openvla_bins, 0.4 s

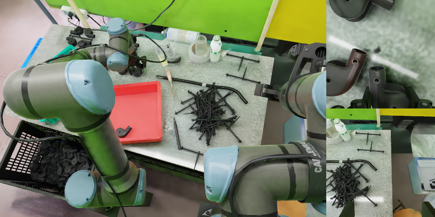R 299 -32 564, 26 -7 96, 95 21 -24, 88. L -133 -182 1130, 14 39 91, 98 -18 -8, 50. Camera 957, -15 -39 -91

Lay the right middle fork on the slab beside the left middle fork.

128 128 128 128 128 128 255 128 129 130 127 128 128 188
